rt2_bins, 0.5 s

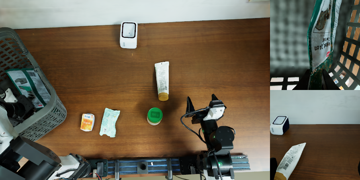R 244 -236 182, 99 9 -11, 9 -100 -2, 97. L 232 445 150, 26 -7 -96, 68 -70 24, 14. Camera 21 16 906, 35 1 -94, -3 -100 -2

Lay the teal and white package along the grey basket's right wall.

0 128 128 128 128 128 128 0 131 134 107 133 120 104 183
